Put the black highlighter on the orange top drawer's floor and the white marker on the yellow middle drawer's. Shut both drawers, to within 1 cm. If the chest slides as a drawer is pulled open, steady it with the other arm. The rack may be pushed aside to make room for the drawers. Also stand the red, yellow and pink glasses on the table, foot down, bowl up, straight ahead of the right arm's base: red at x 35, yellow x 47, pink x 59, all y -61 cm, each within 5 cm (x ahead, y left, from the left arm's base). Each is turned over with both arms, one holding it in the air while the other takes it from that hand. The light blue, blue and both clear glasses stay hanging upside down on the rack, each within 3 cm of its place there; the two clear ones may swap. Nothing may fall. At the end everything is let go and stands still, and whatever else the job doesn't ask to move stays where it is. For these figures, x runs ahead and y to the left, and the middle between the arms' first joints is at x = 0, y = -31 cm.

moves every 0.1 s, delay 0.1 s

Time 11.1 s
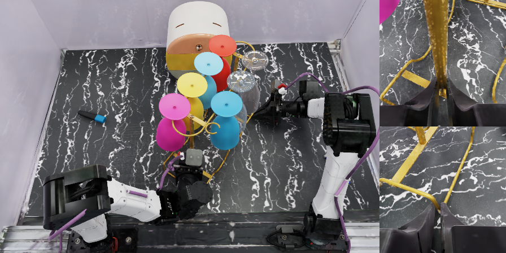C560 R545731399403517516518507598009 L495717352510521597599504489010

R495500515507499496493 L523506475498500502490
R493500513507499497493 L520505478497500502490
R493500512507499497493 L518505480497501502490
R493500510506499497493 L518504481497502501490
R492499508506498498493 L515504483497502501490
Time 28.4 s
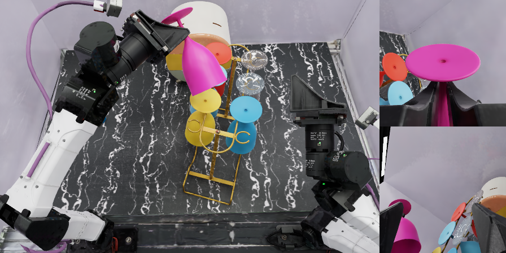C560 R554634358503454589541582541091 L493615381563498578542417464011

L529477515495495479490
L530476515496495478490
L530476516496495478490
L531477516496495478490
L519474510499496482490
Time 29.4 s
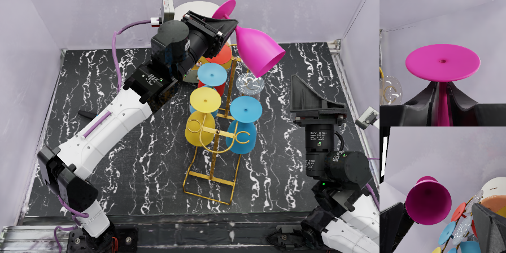C560 R554634358503454589541582541091 L520623395553498585518402487011

L519480513497494481490
L512474508499495482490
L508469504501496483490
L505470501502498486490
L505473500503499489490
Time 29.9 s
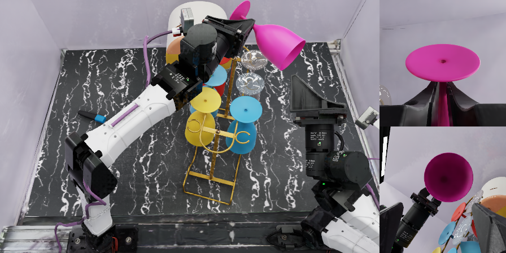C560 R554634358503454589541582541091 L530628401548499588507400495011

L505475499503500491490
L505477498503501492490
L506477497503502492490
L506477497503502493490
L505476497504502493490
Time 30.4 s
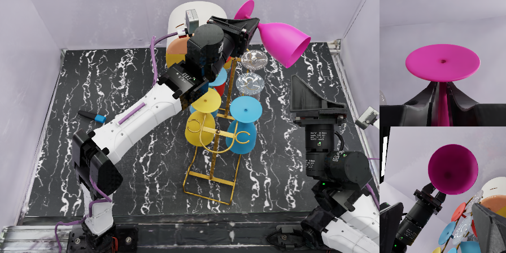C560 R554634358503454589541582541091 L532629402547499588504400496011

L503476496504502493490
L500475495504501493490
L499474495504501493490
L499474495504501493490
L498475495503501493490
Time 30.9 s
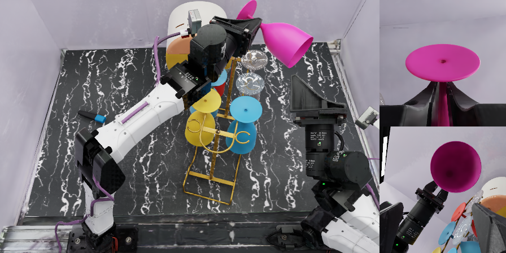C560 R554634358503454589541582541091 L534629403547498588504400496011

L498477495503501494490
L499483496502501495490
L499491498
L500497499
hold
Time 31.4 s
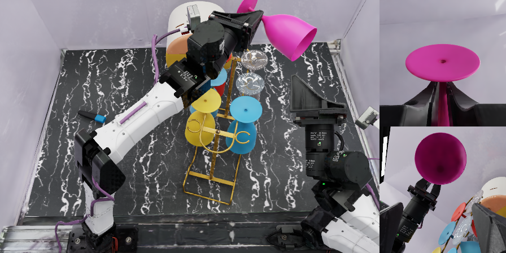C560 R554634358503454589541582541091 L534622402547493588497400493011

hold
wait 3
R498495503503499502500
R497489506505499504500
R489487518506499504500
R482484527507498504500
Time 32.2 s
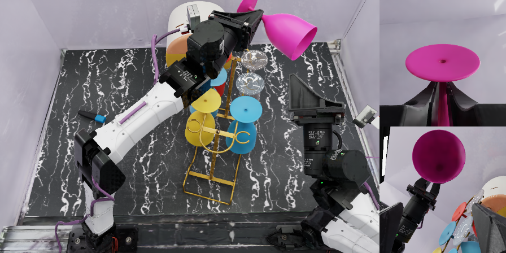C560 R552634360503454589540582541091 L533622402547492588497400493011

R486483521507498504500 L500502500
R488482522506498504500
R491481522506497504500
R496475519507498505500
R498478522505498503500
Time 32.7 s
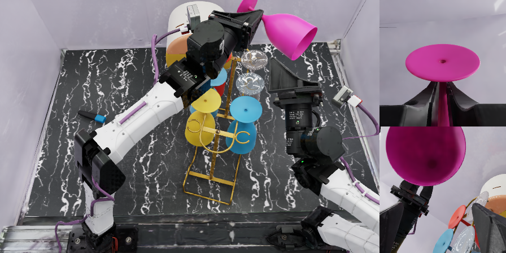C560 R545635373502455589541582540091 L534622402548492588497400493011

R500483520503498501500
R505479517503498502500
R503484511502498501500
R505488511501499500500
R508489513
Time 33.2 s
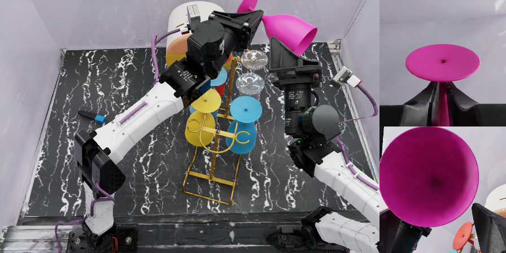C560 R545629381502453588539582542091 L534622402548493588497400493011

R512487512501501500500
R511488509502502501500
R506492503
R504495501
R504495500
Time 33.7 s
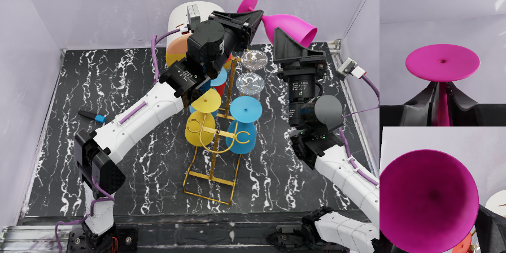C560 R547627385504453588540582541091 L534622402548493588497400493011

R504494499
R504494499501500500496
R504494499
R503495499
R503498499
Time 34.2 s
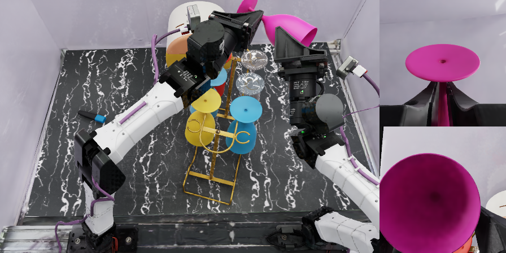C560 R548626385504453588540582542088 L534622402548493588497400493011

R501499499
R501499499
R501499499501501500494
R501499499501501500494
R502499499501501500495
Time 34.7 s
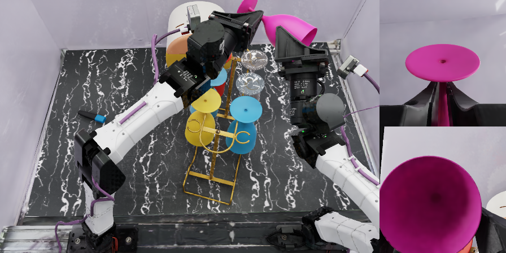C560 R548626385503453588540582542084 L534623402548493588498400494011

R502500499
R502500499
R502500499
R502500499500501501460
R502500499500501501460
R502501500500501501460
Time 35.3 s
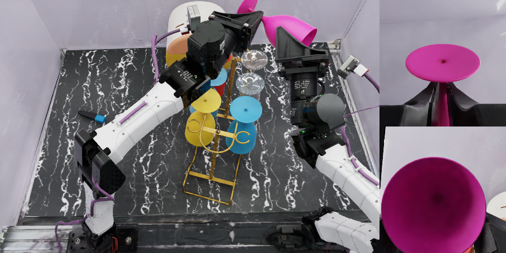C560 R548625385503452588539581543079 L534623402548494588498400494011

R501501500500501500460
R501500500500500500460
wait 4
L500499500501500500535
L499499500501500500535
L499499500500500500531
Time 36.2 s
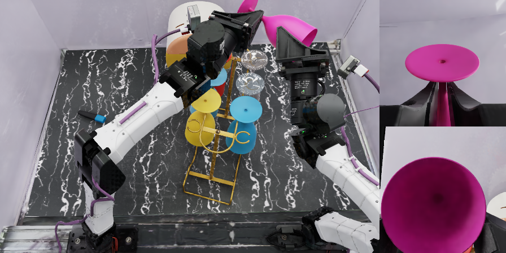C560 R548625385504452588539582542078 L534622402548492588497400493028

L500504500
R498501500 L500506500
R498501500 L500506500
R498501500 L500506500
R498501500 L501505499
R498501500 L500505499
R498501500 L496501493500500501500
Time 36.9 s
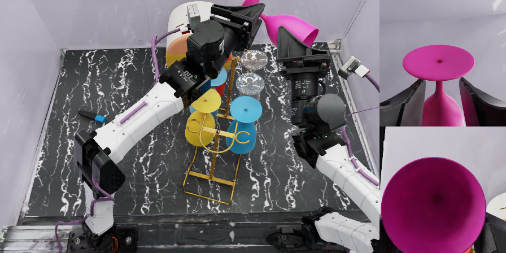C560 R549625385505452588539582542078 L534622402548492588497400493045

L491497486502500500500
L484494473505502501500
L477485462509504501500
L478477462512504501500
R497508505497498496490 L472472465517507504491
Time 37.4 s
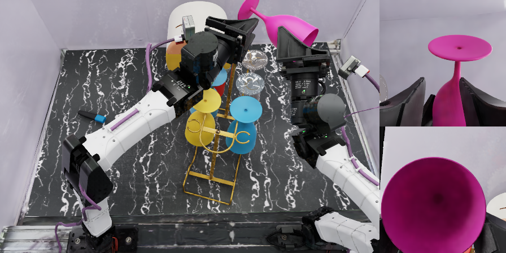C560 R549625385505452588540582542078 L529628395550497587502400495045

R495515511494496493490 L469474471520509507491
R496516512493496492490 L476485480517508508493
R500522521489496489490 L473487487519508509500
R504527529487496486490 L472486491521508510500
R505524528487497488490 L477492493519507510500
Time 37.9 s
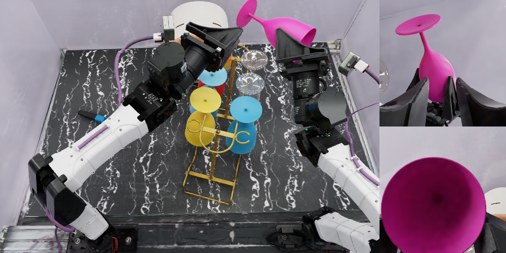C560 R550631389498459591547580537078 L518622385560488579509403478036

R508522531487497487490 L474491491520506510500
R508519531488497486490 L474490486522507509500
R509513528490498487490 L476493487521506509500
R514516531489499484490 L473495486522505509500
R513519531488499483490 L473497483524506510500
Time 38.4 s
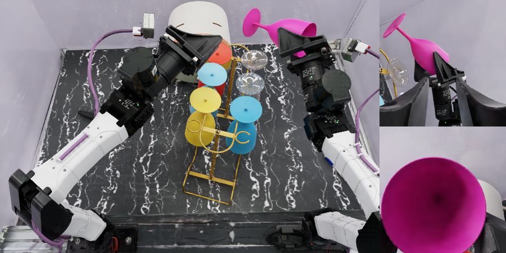C560 R555640399493474596556579526078 L508623382566483573517409463036

R512515527490499484490 L477500484522505509500
R514519528489500483490 L475504482523505510500
R514522528489499482490 L475505479524505511500
R512516524491499484490 L479506482522504510500
R514519525490499483490 L477508480523504510500
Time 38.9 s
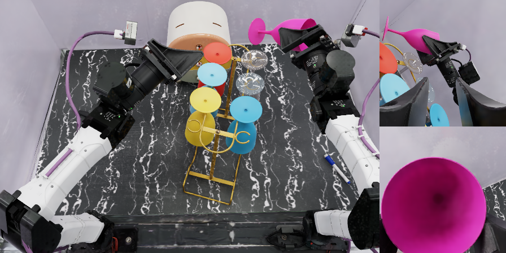C560 R561649409489490599569571515078 L498628375573478565525420446036

R513521524489499482490 L478510478524505510500
R512515522491499484490 L480512482521504510500
R514520523490499483490 L479514481522503510500
R515524523489499482490 L480514478524504511500
R513518520491499484490 L482514482521503510500
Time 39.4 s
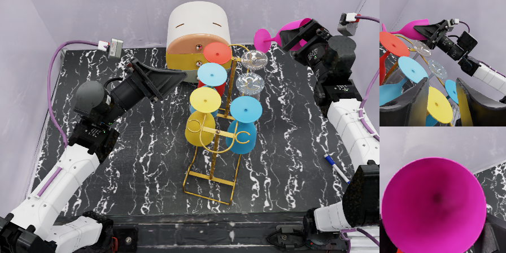C560 R566659417486507599579560507078 L489634367578475557529435430036

R514523521489498482490 L482517482523503511500
R514526521487498481490 L483517481526504512500
R516530524486497478490 L484525482528504513500
R517535524484497477490 L486526483529504514500
R516540522483496477490 L493523486530504514500
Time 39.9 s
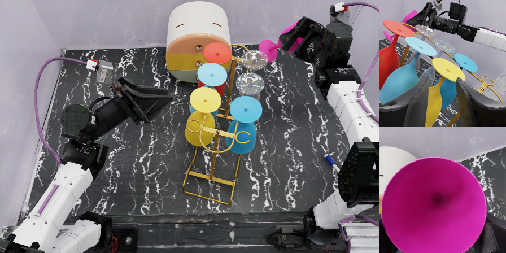C560 R570669425486525596589545501078 L481643359584474547533456416036

R515541520482495476490 L498521489530504514500
R515540519482495476490 L507520494530504514500
R516540519482496476490 L513520498529505513500
R516539520483496476490 L520520504526505512500
R517539521483496476490 L526522508522506511500
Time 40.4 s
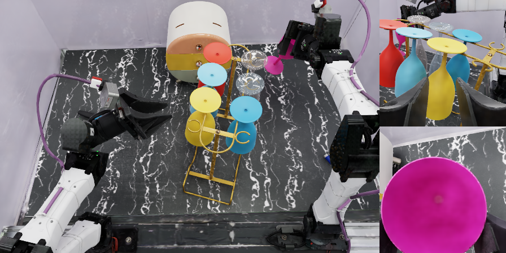C560 R573685433487548587597524501078 L482652354591475533531489406036

R516538522487497478490 L525519509515505508500
R514536522490498480490 L519513509511503506500
R509527515493499484490 L512506508508501503500
R505521513497499488490 L506500507506500501500
R503514512500500491490 L504497507504499500500
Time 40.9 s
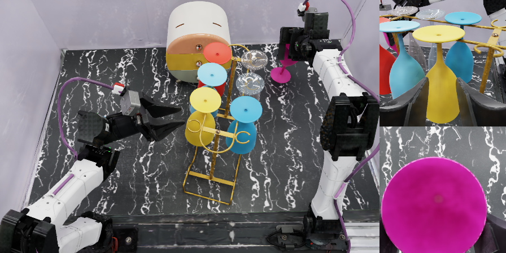C560 R578700439494563577600506503078 L489659354595480523524503403036

R503511512502500493490 L503497507
R503510513503500494490 L502497507
R502512511502500495490 L502497507
R502513508501501495490 L502497507
R501515506501501496490 L502497507
